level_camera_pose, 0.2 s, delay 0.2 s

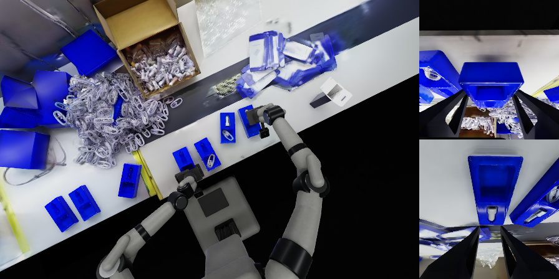R 215 990 230, -9 96 25, -94 0 -35, 39. L -104 1024 -46, -17 93 34, -90 -1 -44, 79. Camera 1079, 0 99 11, 100 0 0
R554748308491596525406500465039 L474756239483593534410499456079

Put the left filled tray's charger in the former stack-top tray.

R553751307491596525407500464040 L474760238485593534410500457074
